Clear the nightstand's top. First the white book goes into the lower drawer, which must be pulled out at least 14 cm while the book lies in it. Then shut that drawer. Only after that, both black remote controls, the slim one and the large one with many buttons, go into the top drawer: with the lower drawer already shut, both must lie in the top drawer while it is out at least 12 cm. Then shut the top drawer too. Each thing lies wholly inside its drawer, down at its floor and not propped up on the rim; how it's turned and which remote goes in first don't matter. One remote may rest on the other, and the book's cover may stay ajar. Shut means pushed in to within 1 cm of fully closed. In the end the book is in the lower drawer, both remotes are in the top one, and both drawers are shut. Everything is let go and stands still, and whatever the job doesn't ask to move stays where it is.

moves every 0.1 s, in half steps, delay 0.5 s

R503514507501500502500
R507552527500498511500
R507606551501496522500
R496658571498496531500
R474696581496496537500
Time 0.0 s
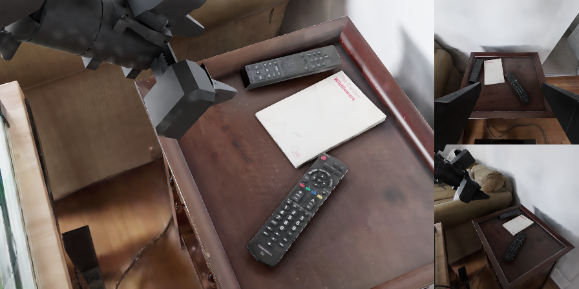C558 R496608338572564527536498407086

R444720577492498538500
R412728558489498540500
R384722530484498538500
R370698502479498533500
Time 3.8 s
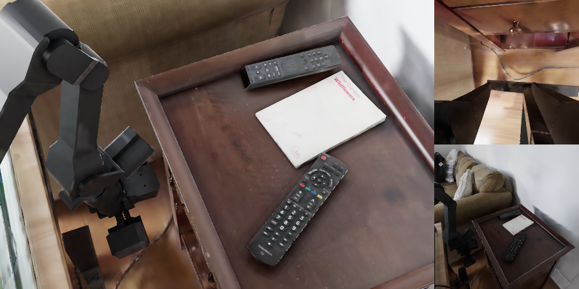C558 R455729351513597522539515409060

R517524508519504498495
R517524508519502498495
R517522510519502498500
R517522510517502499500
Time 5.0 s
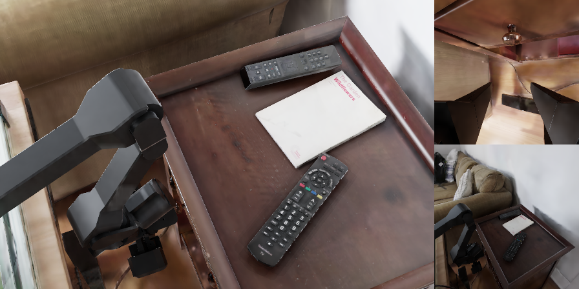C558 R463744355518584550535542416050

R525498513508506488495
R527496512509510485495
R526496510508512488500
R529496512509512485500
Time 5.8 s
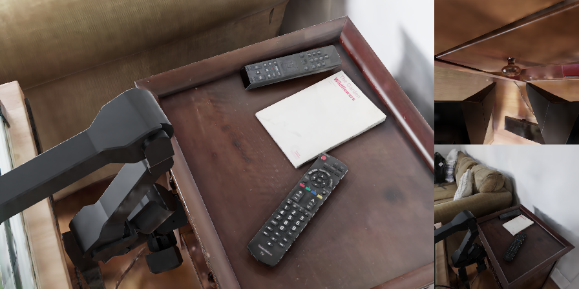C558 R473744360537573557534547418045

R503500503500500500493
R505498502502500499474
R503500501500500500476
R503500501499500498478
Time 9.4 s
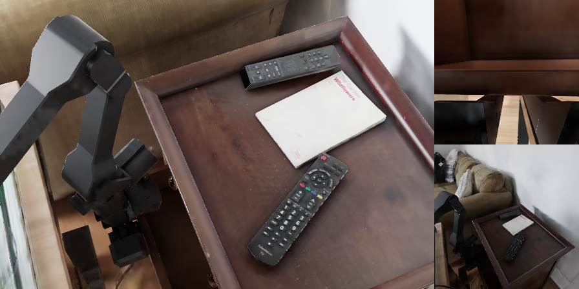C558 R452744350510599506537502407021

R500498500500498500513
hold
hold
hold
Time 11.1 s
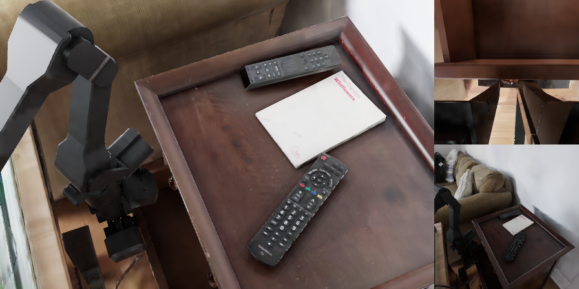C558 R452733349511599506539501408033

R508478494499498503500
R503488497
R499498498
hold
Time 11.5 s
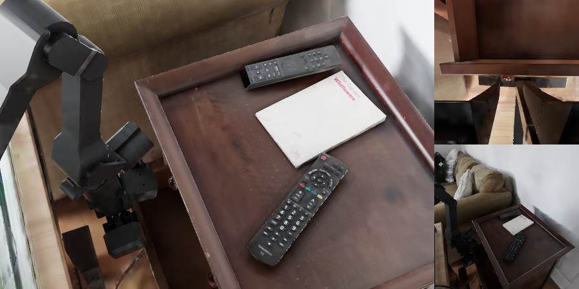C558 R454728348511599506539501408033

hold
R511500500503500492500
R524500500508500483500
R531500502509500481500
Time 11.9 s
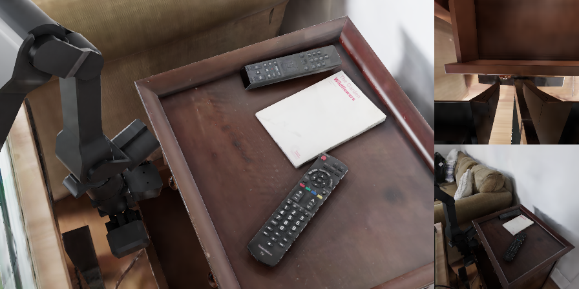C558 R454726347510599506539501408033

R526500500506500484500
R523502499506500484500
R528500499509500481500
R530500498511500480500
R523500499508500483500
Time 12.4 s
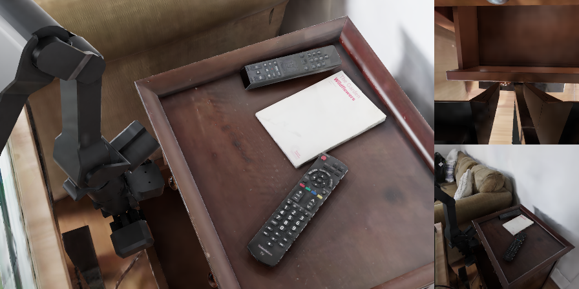C558 R459726348519598511540502408033

R514506498502500490500
R508512499
R508514499501500497500
R509514501
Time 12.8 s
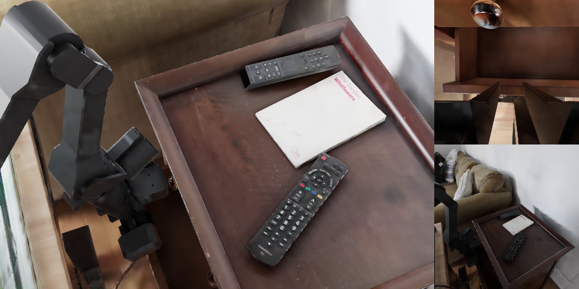C558 R465726348532593517540503408033

R503514497
R498514496499500503500
R498512494498500505500
R498512494498500505500
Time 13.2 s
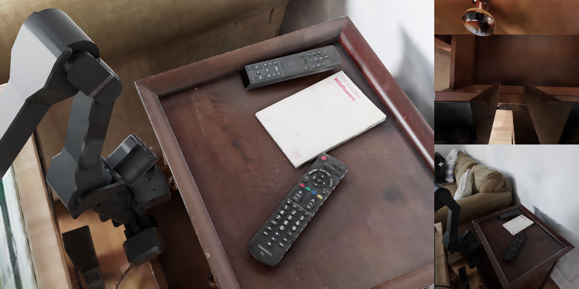C558 R466728347534592517540502408033

R492510492496500506500
R488506492496500506500
R485506491497500508500
R484506489497500508500
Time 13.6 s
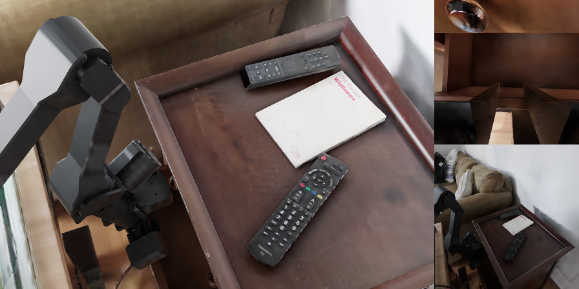C558 R466731347534593517540503408033

R476508484493500514500
R468508481490500517500
R466506482490500517500
R467506479488500518500
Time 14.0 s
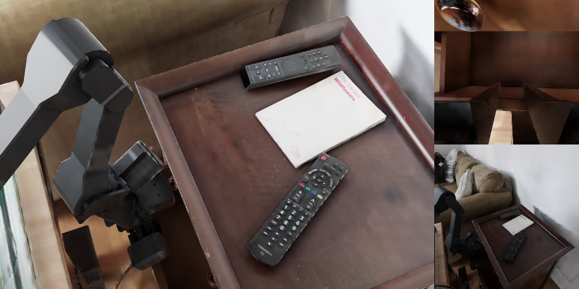C558 R466731346532593517540503408033

R465506478488502518500
R465504478488502518500
R470504480489502516500
R472504480489500516500
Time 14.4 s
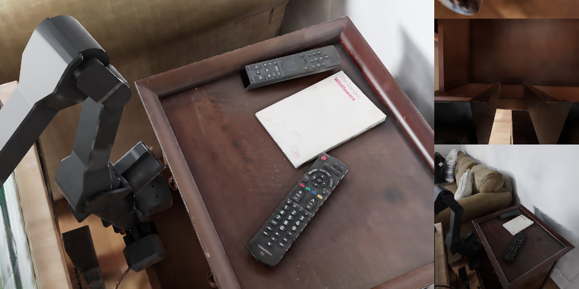C558 R462731344523597512540502409033

R471504482489500516500
R471502482488500514500
R477500486491500510500
R485500491495500509500
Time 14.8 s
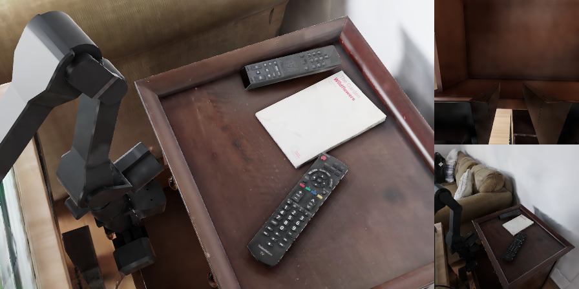C558 R456732342513599507540501408033

R489500494497500508500
R489500494496500506500
R493496494
R496494495
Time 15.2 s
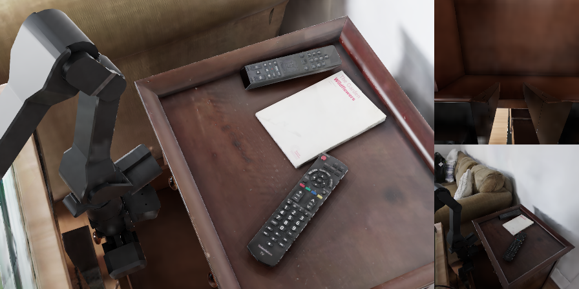C558 R451732339504600500539498408033

R496492495
R497492497
R500484500500500500540
R505476502501500497540
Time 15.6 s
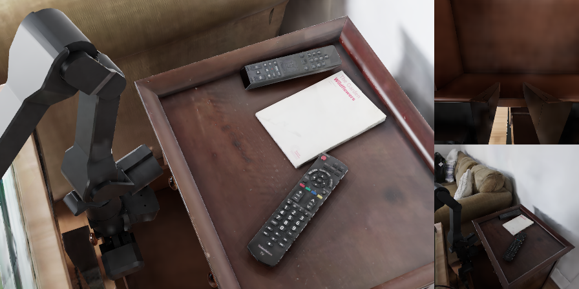C558 R450731338502600498539498408033

R506472499501500497539
R507472501501500497517
R507470501501500497505
R509470501
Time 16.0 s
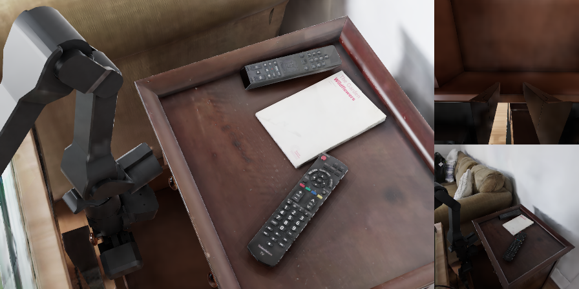C558 R450729338501600498539498408058

R510472502501500497500
R509474501500500496500
R504484500
R500494500
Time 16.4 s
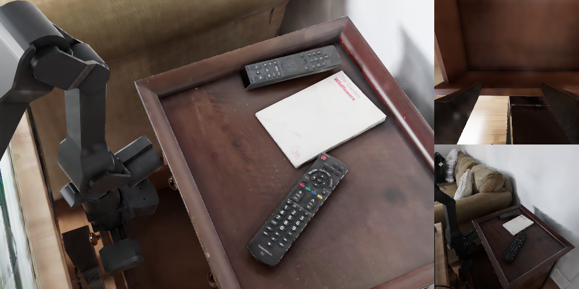C558 R451723338502600499539498408087

hold
hold
hold
hold
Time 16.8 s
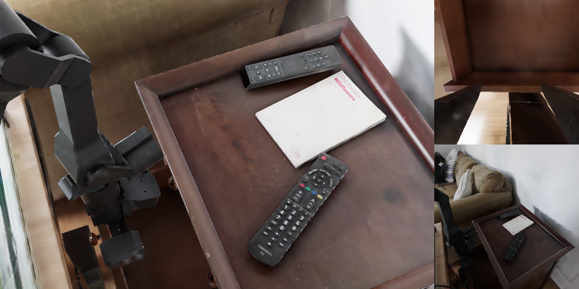C558 R453719338504600499539498408087

R503494501
R511480506501500497500
R523458514502500495500
R531436517504500494500
R534418518503500492500
R528406514502500490500
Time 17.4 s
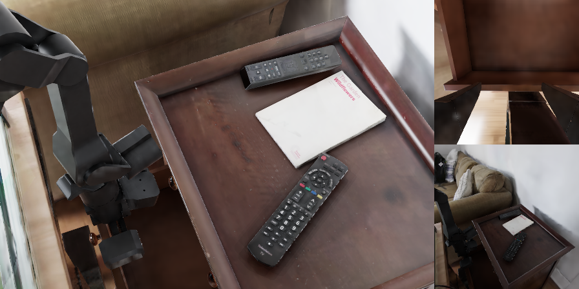C558 R453718338504600499540497408087

R522398510504500489500
R516398502504500489500
R509404496502500490500
R501416493503500492500
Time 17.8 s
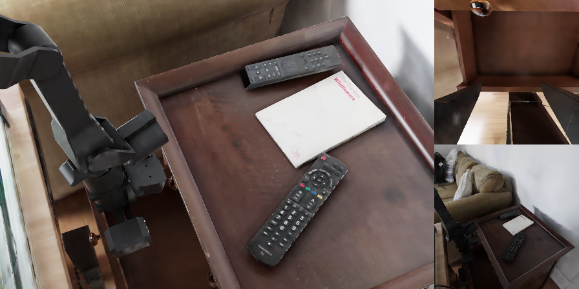C558 R458707341508600501539498408087

R497436493502500495500
R498460494
R499484498
hold
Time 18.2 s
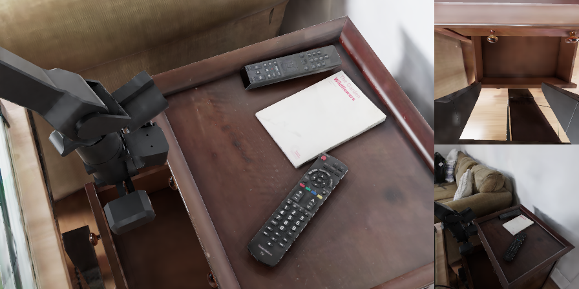C558 R461687342515599503538497408087

hold
hold
hold
R503498503
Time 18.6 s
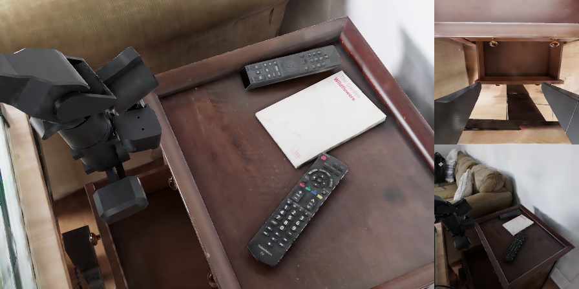C558 R461678341517598503538497408087

R515494509501502497500
R530488520503504497500
R548482530505506496500
R562480539507506495500
R576478546506508493500
R587478550508510492500
R595478555508510492500
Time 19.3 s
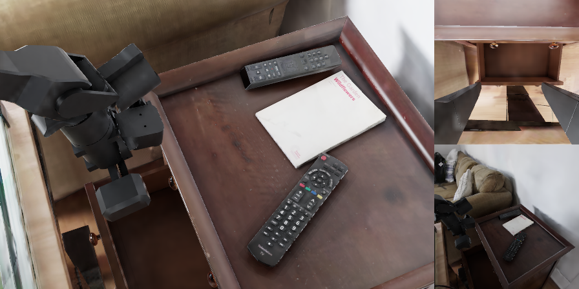C558 R463677343518598504538497407087

R602482554508510492500
R611486555509512492500
R614492553509514492500
R615496550509514490500
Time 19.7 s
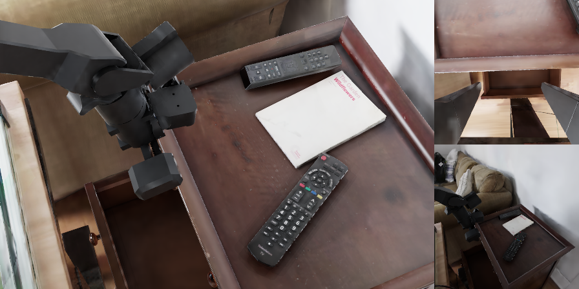C558 R480673352523597507532499405087

R615500549509514490500
R612506543509512492500
R610510538509512492500
R602516530509512492500
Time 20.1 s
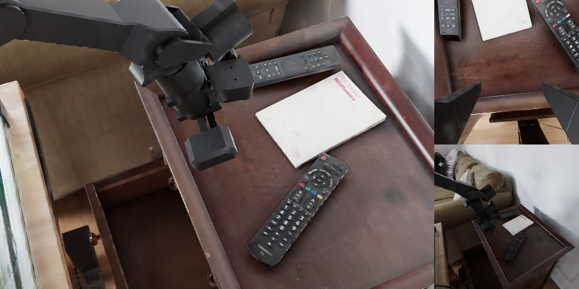C558 R502672363530595510523503403087

R594518527509512490500
R586520522509510492500
R576520515508510492500
R565520514506508493500
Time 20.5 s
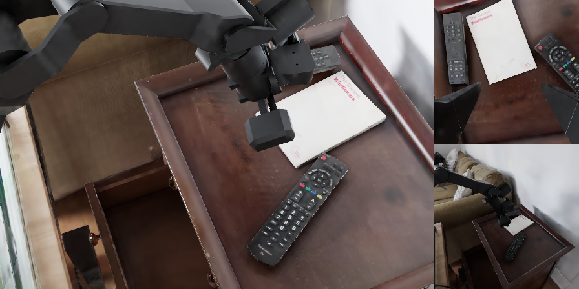C558 R522674370536592513516507402087

R553518508506508493500
R542514506505506496500
R530512504503504497500
R519506503
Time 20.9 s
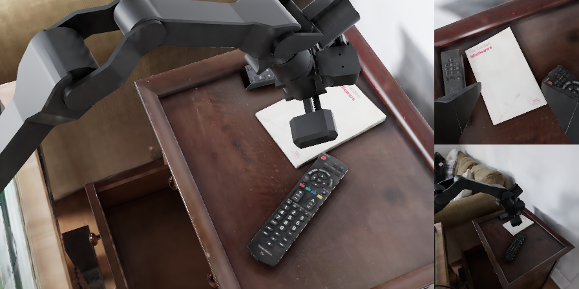C558 R539679375542589515510512401087

R505502502
hold
hold
hold
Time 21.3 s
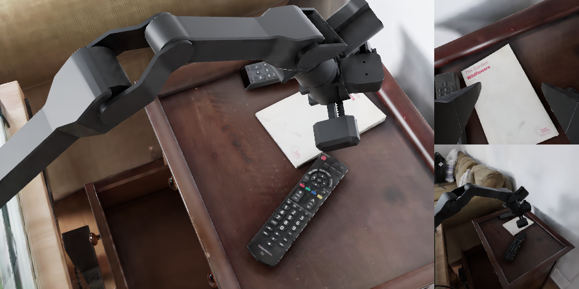C558 R548683376546588515506514401087

hold
R504512505
R508522508
R508528509502500499500
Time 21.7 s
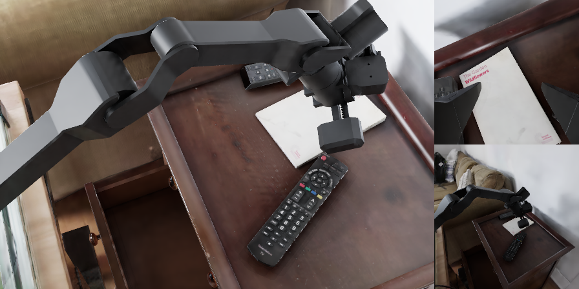C558 R549683376546587515506514401087

R508526508
R505522507
R502522504
R499520503
R499520503
